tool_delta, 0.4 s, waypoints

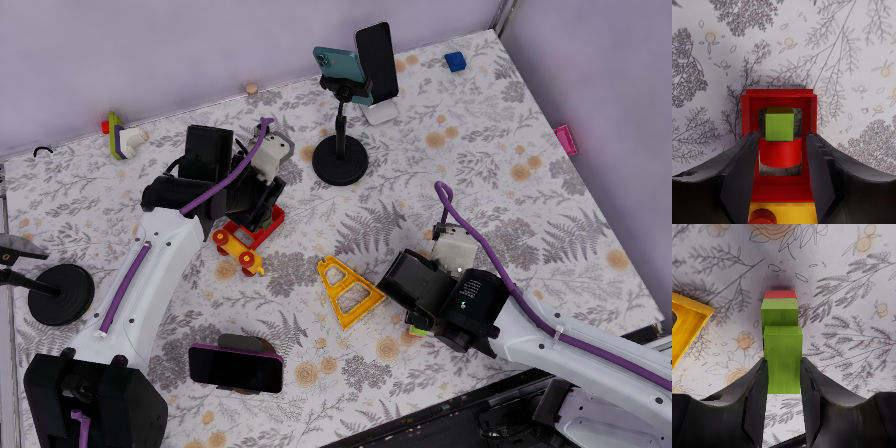R 146 714 115, 8 92 37, 98 0 -21, 25. L -140 709 297, 36 83 44, 77 0 -63, 36. Camera 782, 0 94 35, 100 0 0

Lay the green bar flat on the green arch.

R501498500501501500475 L487498523500501501499
